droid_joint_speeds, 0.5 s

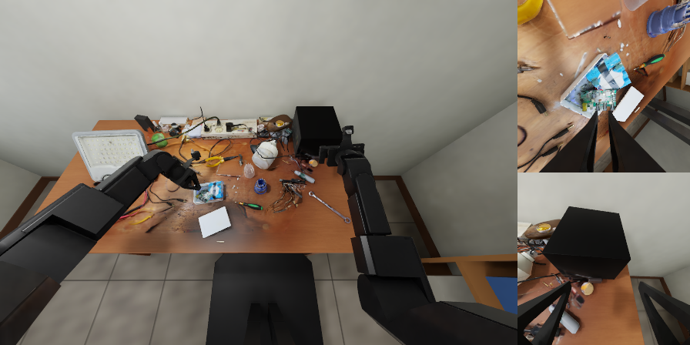R joints -6 7 -1 -87 0 1 35, 613 -268 165, 85 -9 -53, -2 -99 13, 99. L joints 25 -36 -37 61 68 -31 -76, 490 269 80, -17 -44 -88, -49 -73 47, 15. Torso joints 0. Base. Camera 219 26 668, 50 0 -87, 0 -100 0

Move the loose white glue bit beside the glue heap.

[0.00, 0.00, 0.00, 0.00, 0.00, 0.00, 0.00, 0.01, 0.00, 0.00, -0.02, -0.04, -0.02, -0.01, 0.05, 0.85, 0.000, 0.000, 0.000, 0.000]
